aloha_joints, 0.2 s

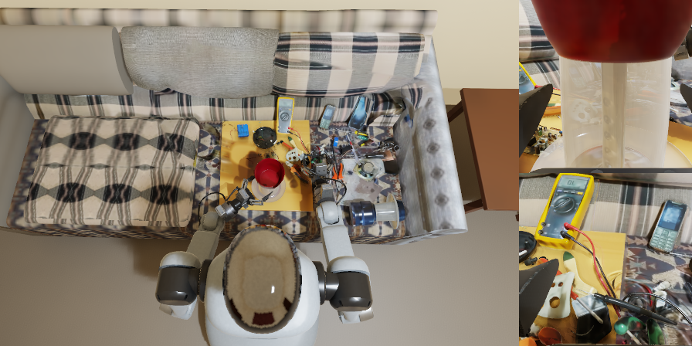R joints -75 75 23 90 11 0 -1, 541 -221 74, 96 12 -27, 14 -99 3, 98. L joints 75 -78 -16 -78 -15 -36 44, 400 -4 91, 60 -79 12, -80 -60 0, 98. Camera 16 -3 1389, 31 2 -95, 3 -100 -1
[1.315, -1.357, -0.282, -1.361, -0.258, -0.629, 0.767, 1.00, -1.306, 1.304, 0.400, 1.575, 0.185, 0.009, -0.015, 1.00]

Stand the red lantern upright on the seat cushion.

[1.302, -1.369, -0.275, -1.357, -0.245, -0.619, 0.758, 1.00, -1.306, 1.304, 0.400, 1.575, 0.185, 0.009, -0.015, 1.00]
